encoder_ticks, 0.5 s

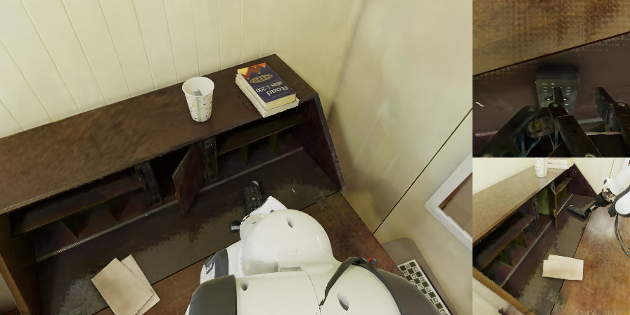R joints -28 17 4 -149 1 202 -4, 512 -236 64, 52 -23 -82, 36 93 -3, 40. Camera 148 -2 897, 57 -28 -77, -44 -90 0
1724,2242,2090,348,2055,4347,1999,40

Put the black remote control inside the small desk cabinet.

1652,2357,2123,456,1995,4343,2019,76
